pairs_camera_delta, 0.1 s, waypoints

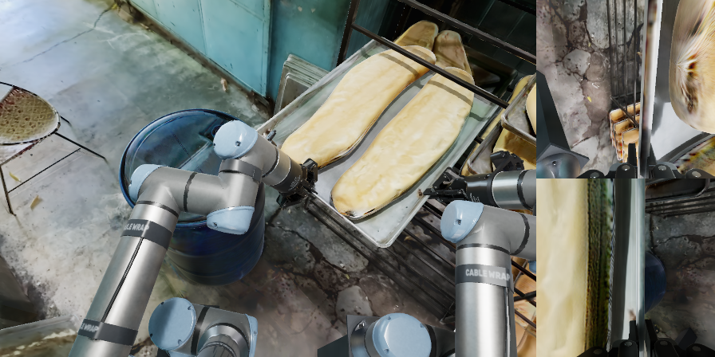R 404 37 809, -41 8 91, 59 78 20, 10. L 108 36 812, 55 34 76, 60 -79 -9, 10. Camera 1063, 1 -52 -85

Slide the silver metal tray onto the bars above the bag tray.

R: position x=+0 y=+1 z=+0 rotation rx=-0.1 ry=-0.1 rz=+0.0 grip=-10 | L: rotation rx=+0.1 ry=+0.3 rz=-0.2 grip=-10
